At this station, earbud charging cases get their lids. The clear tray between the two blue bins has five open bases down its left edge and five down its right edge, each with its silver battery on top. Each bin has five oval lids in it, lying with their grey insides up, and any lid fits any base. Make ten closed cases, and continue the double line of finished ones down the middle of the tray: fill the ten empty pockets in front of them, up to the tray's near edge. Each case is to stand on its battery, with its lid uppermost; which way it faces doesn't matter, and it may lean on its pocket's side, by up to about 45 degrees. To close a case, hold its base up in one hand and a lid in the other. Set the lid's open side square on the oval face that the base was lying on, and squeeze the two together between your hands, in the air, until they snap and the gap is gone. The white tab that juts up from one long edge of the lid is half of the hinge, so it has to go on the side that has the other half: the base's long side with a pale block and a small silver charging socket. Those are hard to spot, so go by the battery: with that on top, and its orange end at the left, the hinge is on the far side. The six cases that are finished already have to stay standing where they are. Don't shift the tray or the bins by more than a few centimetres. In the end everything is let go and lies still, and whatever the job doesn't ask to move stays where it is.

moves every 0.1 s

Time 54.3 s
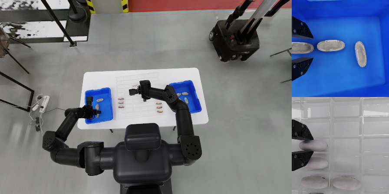C569 R496821371500600500487500599022e544709322 L388826339499597525600500505041e374721258

R500509498 L500507502
R504506501 L500505502
R502502501 L500502502
hold
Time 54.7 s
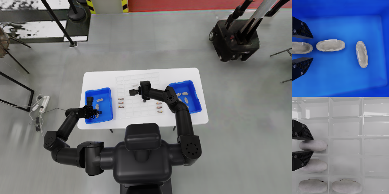C569 R497823370500600500489500599022e544712321 L388827340499597525600500505041e374722259

hold
hold
hold
R500499501500499500515 L500500501501500501474
R500499501500499500515 L500499500501500501474
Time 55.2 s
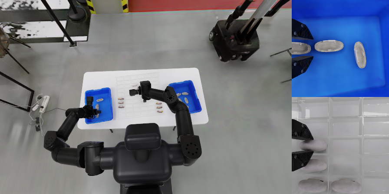C569 R497823370500600500488500599027e544711322 L388827340498597526600500505028e374722259

R501493500500500500513 L501494496500500500480
R501487500500500500506 L500487496500500500493
R502477501500500505500 L502471495504505496493
R502470502499501510500 L506458491509510493493
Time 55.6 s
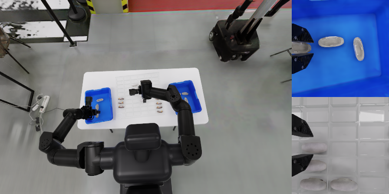C569 R496817369495600499488501599036e550708323 L390819339505595531600495501022e371714255

R502466502499501513500e548491501 L508453489511511492490
R498466499500500516500e551496496 L516456485510513491490
R496469493498501518500 L521460487509513492490
R496470492498501517500 L525464488509513492490
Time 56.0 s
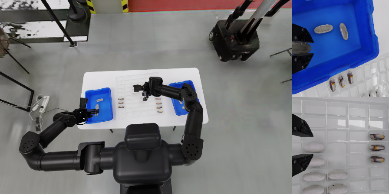C569 R494803368473596497488500599037e568705322 L398799337524586544597483481022e365689249

R495470491499501517500 L528472490509513491490
R495471489499501517500 L525479491509512491490
R495476487498501517500 L526483494510512490490
R493479486499500517500 L525485496510512491490
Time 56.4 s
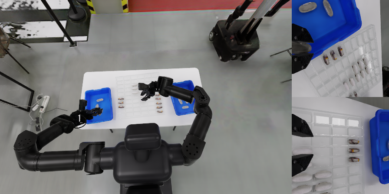C569 R491792364449586495489499599037e582705317 L409789336545574551588474460022e365680248

R494484486499500517500 L526487498510512491490
R494488486498501516500 L527488501510512490490
R495492485498501516500 L528490502510511490490
R494493484498501517500 L528491503511511490490
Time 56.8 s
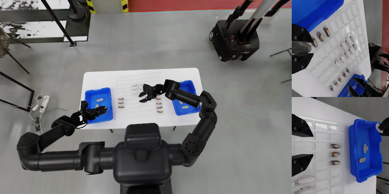C569 R486786358430571494489498599037e591710310 L421783337564557551574470440022e365685248

R495496484498501516500 L529491503511511489490
R494496485498501516500 L528492503511511489490
R493496486498501516500e508523481 L529491504511511490490
R494498487498502516500e505524482 L529490506511511490490
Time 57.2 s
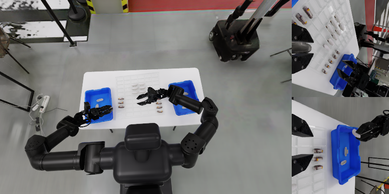C569 R481783351414551492490498599037e595718304 L433780337580539545557471423022e366699248

R493497487498502516500 L529487507512511489490
R493498489498501516500 L528488508512511489490
R490497490498501516500 L528488507512511489490
R486498488498500516500 L529487508512511489490
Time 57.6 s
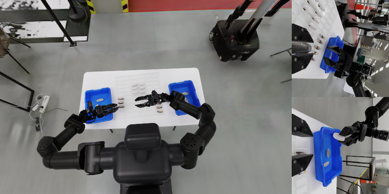C569 R477780347405529492491498600037e593727299 L446776338592519534538477410022e371717249

R484497488498500516500 L529488508512511490490e524547508
R485499491498501516500 L528488508512510490490e527545510
R491500494498500510500 L515492507507504493490
R492502496498500508500 L514494506506504494490
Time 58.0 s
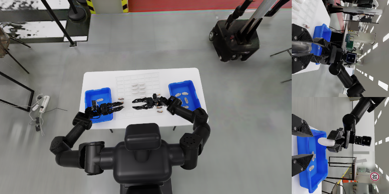C569 R472779344401510492492499600037e586735296 L455773340597504523523486404022e379731253

R491497498500501510500 L516493504508507494490
R489500495499500509500 L517493505507506494490
R494501497499500505500 L510496504505503496490
R493499499499500505500 L509497503505504496490
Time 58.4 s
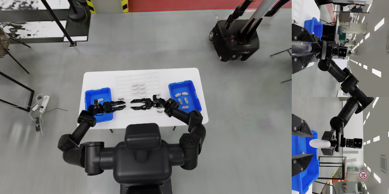C569 R468778343400499492492499600037e580741295 L460771340599495515514493401022e386738258

R493498498499500507500 L509497502504505496490
R491499497500500507500e482514493 L509496503504504496490
R493500498500501505500 L507497502505503496490
R495499500499501504500 L506498502503502497490
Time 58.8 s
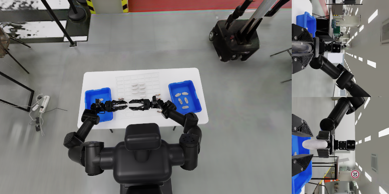C569 R465777342401490493493500600037e574745293 L464770341599489508508498400022e391742262

R496500499 L506498502502501498490
R494499499500500502500 L507497501
R495499499 L506498501501501499490
R497500499 L503498500
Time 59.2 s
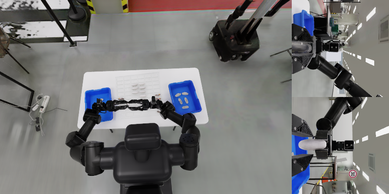C569 R463777342401488493493500600037e571746293 L466770341599488506506499400022e393744263

hold
hold
hold
R500499499500500501463
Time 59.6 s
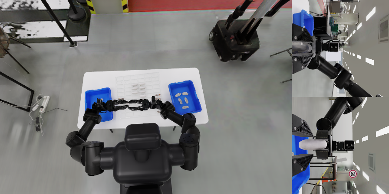C569 R463777342401488493493500600031e571746293 L466770341599488506506499400022e393744263

R500499499500500501463
R500500499500500500474
R500500499500500500479
R500500500500500500479
R500500500500500500479
hold
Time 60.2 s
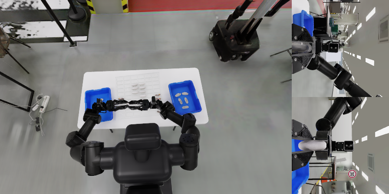C569 R463777342401487493493500600022e571746293 L466770341599488507506499400022e393743263

R502500500 L499500500501500501514
R503501500 L497501500501500502512
R512503500 L490504500500500508509
R520506501 L484507501499500514500
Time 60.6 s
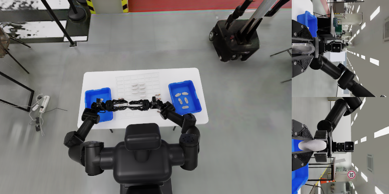C569 R465777341401487492492500600022e572746292 L464771341600495506506500400032e390741263

R530511504500501497490 L479510503499501518500
R533513504500501496490 L478513503500501520500
R534514503500500496490 L478515506500500520500
R533515502501500496490 L480517507500500520500
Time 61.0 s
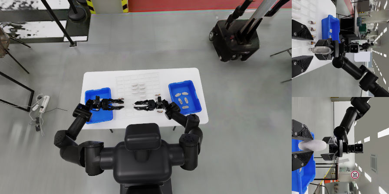C569 R477782342401491492492500600022e577745291 L455777342597523506506500400033e381732263

R533516503501501495490 L483519509500501520500
R532516504500501495490 L485519510500501520500
R527513503500501496490 L488519511500500519500
R523511503500501496490 L489520511500501519500
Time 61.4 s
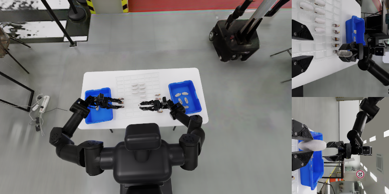C569 R487787343400496492492500600022e580744290 L449787346586550504505500400033e378726265

R518508501500500496490 L491521512500501520500
R514507502501501497490 L492520513501500520500
R508504501e503501496 L493520511501501519500
R505502501 L494522510500501519500e507503512
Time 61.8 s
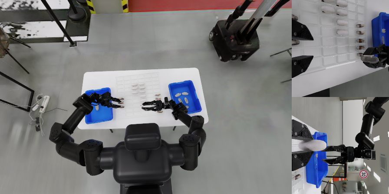C569 R491789343400500493493499600022e582744289 L445797350567574503503501400033e379724270

R503500501 L496522509500501519500
R502500500 L498521508500501519500
R502500500 L497523507500501519500
R502501500 L499523506500501519500
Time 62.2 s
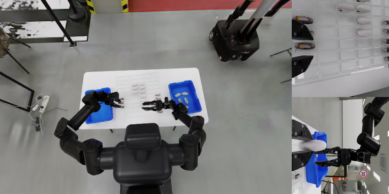C569 R491789343400499493493499600022e582744289 L442807353543590502503501400033e383726276

R502501500 L499522504500501518500
R502501500 L501518503500501515500
R502500501 L500515502499500511500
L500512502499500510500
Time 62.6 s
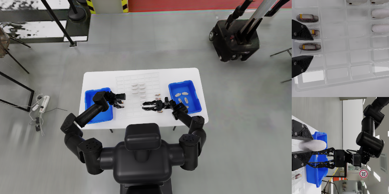C569 R492789343400500493493499600022e582744289 L442815353524597501501500400033e389728282

L498511502500500511500
L500509501500501510500
L500507501500500508500
L498505502500500506500
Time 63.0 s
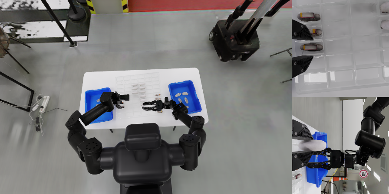C569 R492789343400500493493499600022e582744289 L442818353512599500501500400033e394730287

L498505501500500507500
L497506502500499510500
L500506501500500509500
L499503501500500504500
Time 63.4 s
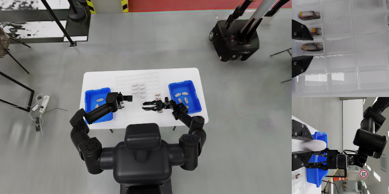C569 R492789343400500493493499600022e582744289 L442821353501600500500500400033e398731290

L498501501
L497500502
L497499502
L497499502
L498499502
L498500501
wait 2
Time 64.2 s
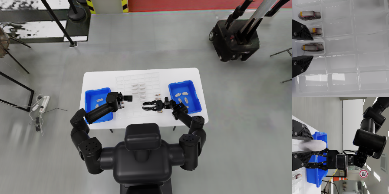C569 R492789343400500493493499600022e582744289 L441821354500600500501500400033e398731290

L499502500500499501486
L498504500500498501486
L500506500500499500489
L501508499
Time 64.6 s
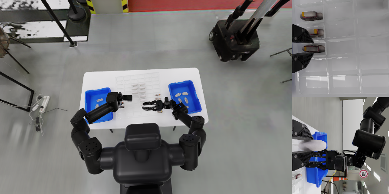C569 R492789343400500493493499600022e582744289 L440822354500600500503500400020e399731290

L502508498
L502508498
L502508498
L502507498
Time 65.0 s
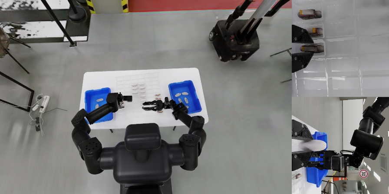C569 R492789343400500493493499600022e582744289 L440825354500600500503500400019e399732290

L502504498
L502503499
L502502499
L501502499
L501502499
L501502499
hold
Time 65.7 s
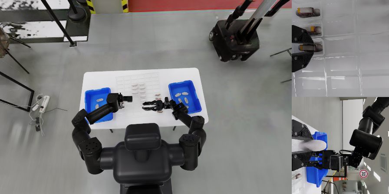C569 R492789343400500493493499600022e582744289 L441825354500600500503500400018e400732290

hold
hold
L501500500500500500482
L501499500500500500482
L500494500500500500489
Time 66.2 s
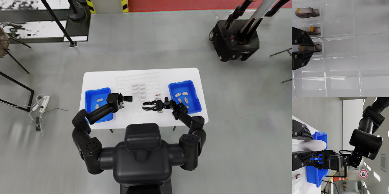C569 R492789343400500493493499600022e582744289 L441825354500600500502500400013e400732290

L500488501500500500489
L500478503500500500489
L502470504
L506465504501500493490
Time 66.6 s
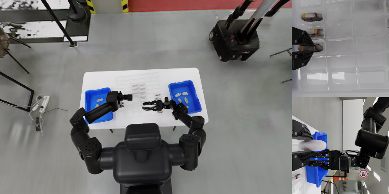C569 R492789343400500493493499600022e582744289 L442817354502600499502499400013e397729290

L509464502502500486490
L510465499502499483490
L515468494501499481490
L516474492501499480490
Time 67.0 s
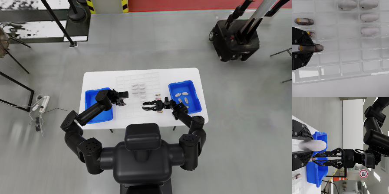C569 R492789343400500493493499600022e582744289 L449803353528596502503501400012e388727283

L515479492501499481490
L515485490500499481490
L515487489500499481490
L513490489500499481490
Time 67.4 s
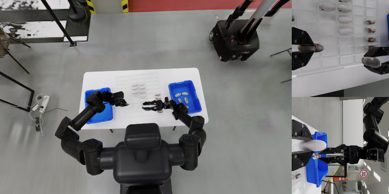C569 R492789343400500493493499600022e582744289 L457796349554584503503502400013e383728274

L514491489501499481490
L514493490500499481490
L515493489500499481490e502514481
L515494491500499481490e505516483
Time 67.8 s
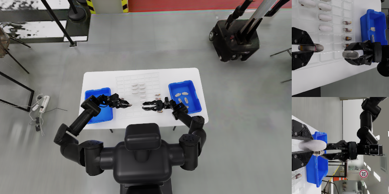C569 R492789343400500493493499600022e582744289 L464792346576565505504503400013e383731267

L518494491499499481490
L518496493499499481490
L519495493500499480490
L519498494500499481490
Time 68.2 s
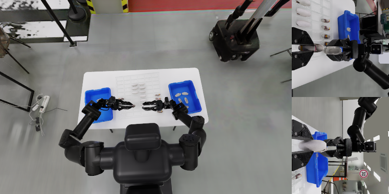C569 R492789343400500493493499600022e582744289 L472789343591540507506503400013e387738263

L517499495500500484490
L512499497499500489490
L510499499499499490490
L510498500500500490490
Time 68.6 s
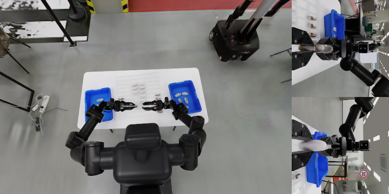C569 R492789343400500493493499600022e582744289 L478788342597524507506502400013e394745262

L509500499500500491490
L507499500500500492490
L505500500500500494490
L506500501500499492490
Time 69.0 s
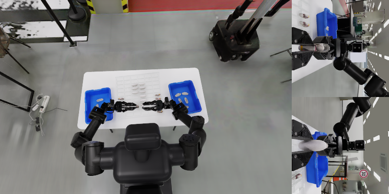C569 R492789343400500493493499600022e582744289 L481788342599513507507503400013e400749263

L507498501500500489490
L507500500499500490490
L503500502500499495490
L500498503
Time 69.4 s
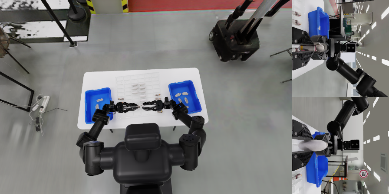C569 R492789343400500493493499600022e582744289 L483788342600502507507501400013e406752264

L499498502
hold
hold
L500498501
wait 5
L505500500
L508500500
L509500499
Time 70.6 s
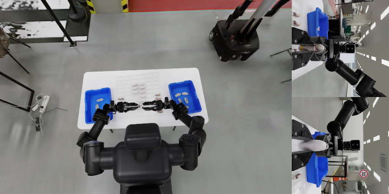C569 R492789343400500493493499600022e582744289 L484787343600502508508502400013e406752264

L506501498
R497500498 L506501497
R495499496 L507501496
R493499495 L508501495
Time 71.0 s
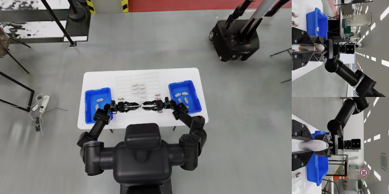C569 R492789344400500495495499600022e583744289 L486787343600502509509502400013e407752264

R491499492 L509502493
R491499492 L508502493
R491498492 L508501492
R490498492 L507501493
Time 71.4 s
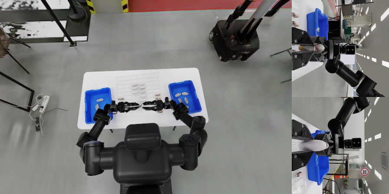C569 R492789344400501495495499600022e584743288 L486787343600502509509502400013e406752264

R490498492 L507501493
R490499493 L508501493
R490499493 L508501493
R490498493 L507501493
R490498493 L507501494
R490498493 L507501494
R490498493 L507501494
R490498493 L507501494
R490498493 L507501494
R490498493 L507501494
R494499495 L503502496
R497499497 L500502497
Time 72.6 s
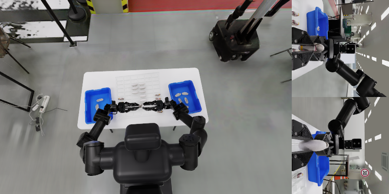C569 R492790343400501494494499600022e584743288 L486787342600502508508502400013e406752264

R498499500 L497502500
R498499501 L497501501
R497499500 L496501500
R495498499 L494500499
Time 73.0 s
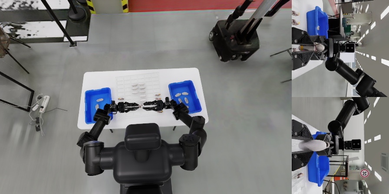C569 R493790343400501494494500600022e583744289 L485787342600502507507502400013e407752264

R495498499 L492501500
R495499499 L491502500
R495499499 L495502499
R497499499 L497501500
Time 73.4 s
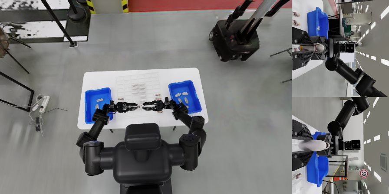C569 R492789343400500493493499600022e582744289 L483787342600502507507502400013e406752264

L499501499
L499502499
L499502499
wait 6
L502501500
L504503500
L508502500
L510500500
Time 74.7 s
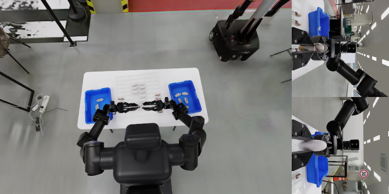C569 R492789343400500493493499600022e582744289 L484788342600502508508502400013e407752264

L507499500
R498500499 L507498499
R495499497 L508498498
R494499496 L509497496
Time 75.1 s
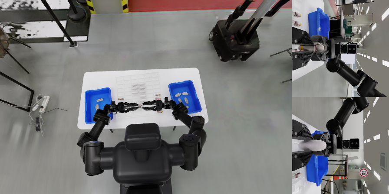C569 R491789344400500495495499600022e583744289 L485788342600503509509502400013e407752264

R494499493 L512497494
R494499493 L511497494
R494499492 L511497494
R494499493 L510497494
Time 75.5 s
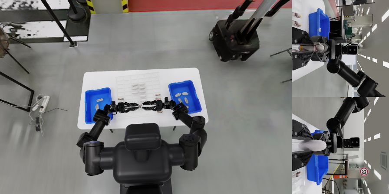C569 R491789344400500495495499600022e584744288 L485788343599503510510502400013e406752264

R494500493 L510497494
R493500493 L510498494
R493500493 L510498495
R493500493 L510497495
R493500493 L510497495
R493500493 L510497495
R494500493 L510497495
R494499493 L510497495
R493499493 L510497495
R493500493 L510497495
R497500496 L506498497
R500501498 L503498498
R502501501 L501498501
